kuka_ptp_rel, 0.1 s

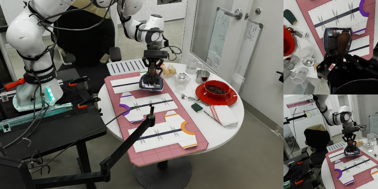R joints -23 49 27 -106 -33 145 -34, 614 52 160, -2 3 -100, -86 51 4, 26. Camera -33 -1011 894, 38 71 -59, 88 -47 0

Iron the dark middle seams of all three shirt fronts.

PTP_REL {A1 -1.40, A2 0.15, A3 0.65, A4 -0.16, A5 -0.81, A6 -0.18, A7 -4.46}
GRIP(0.1)
